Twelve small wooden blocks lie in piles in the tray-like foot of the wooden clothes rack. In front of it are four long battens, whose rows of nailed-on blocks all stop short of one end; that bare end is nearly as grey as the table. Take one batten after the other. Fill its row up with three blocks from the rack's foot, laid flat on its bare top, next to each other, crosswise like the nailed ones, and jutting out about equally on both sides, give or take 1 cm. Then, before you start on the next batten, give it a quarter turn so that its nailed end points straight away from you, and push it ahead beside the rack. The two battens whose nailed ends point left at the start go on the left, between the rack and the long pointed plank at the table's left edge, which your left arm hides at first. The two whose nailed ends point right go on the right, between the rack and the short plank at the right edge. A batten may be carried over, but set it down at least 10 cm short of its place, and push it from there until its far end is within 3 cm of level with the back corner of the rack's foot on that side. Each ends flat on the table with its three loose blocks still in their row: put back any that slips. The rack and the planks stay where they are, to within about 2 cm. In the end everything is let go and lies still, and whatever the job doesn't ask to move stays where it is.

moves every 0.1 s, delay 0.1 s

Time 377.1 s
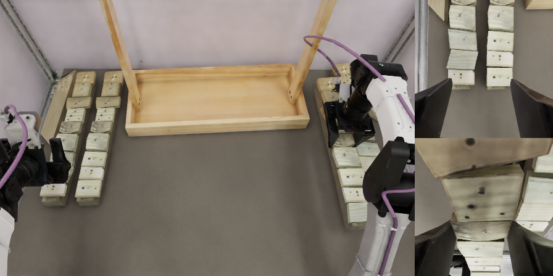C559 R593696363499600504600501500060 L405669336504565576600497498079

R499509500
R499518500
R499527499
R498531497
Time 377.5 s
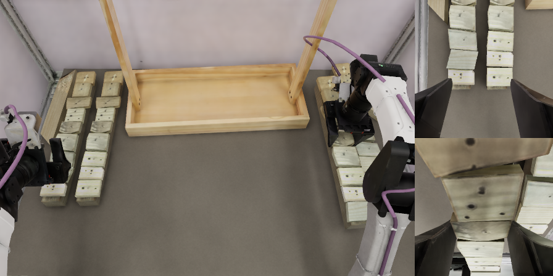C559 R593698363499600505600501500060 L405669336504565576600497498079

R499529498
R499521500
R500517501
R499517500
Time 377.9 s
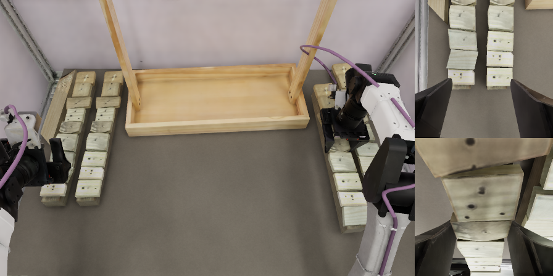C559 R593704363499600505600501500060 L405669336504565576600497498079

R499518497
R499518495
R499515495
R499515496
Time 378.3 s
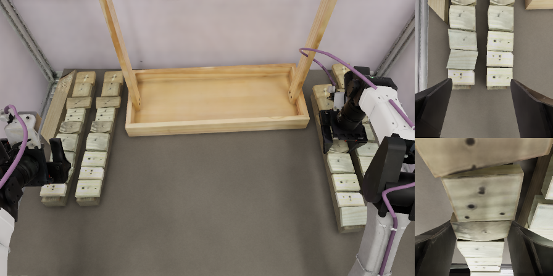C559 R593707364499600506600501500060 L405669336504565576600497498079

R499516496
R499517495
R499515495
R499512495
